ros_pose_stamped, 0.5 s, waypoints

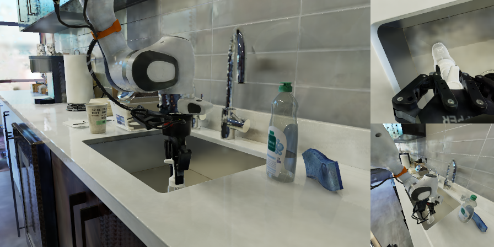R 440 -175 148, -2 -1 -100, 62 79 -2, 32. Camera -181 -563 431, 85 49 -19, 50 -86 0
pose: {position: {x: 0.4401, y: -0.1752, z: 0.1476}, orientation: {x: -0.327, y: -0.945, z: 0.007, w: 0.008}}
gripper: {position: 0.0320}

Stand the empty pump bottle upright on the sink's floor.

pose: {position: {x: 0.4406, y: -0.1739, z: 0.1291}, orientation: {x: -0.325, y: -0.946, z: -0.001, w: 0.002}}
gripper: {position: 0.0066}
